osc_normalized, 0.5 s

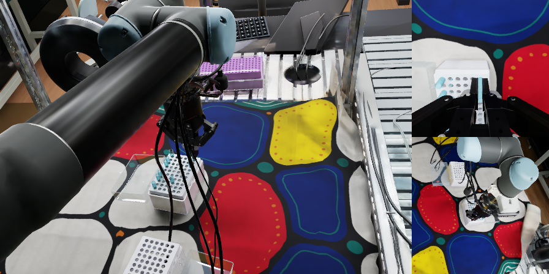R 659 -33 88, -1 0 -100, -19 -98 0, 8. Camera -1 -248 738, 72 20 -66, 14 -98 -13

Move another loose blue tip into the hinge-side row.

[0.001, 0.090, 0.339, 0.000, 0.000, 0.000, 1.00]
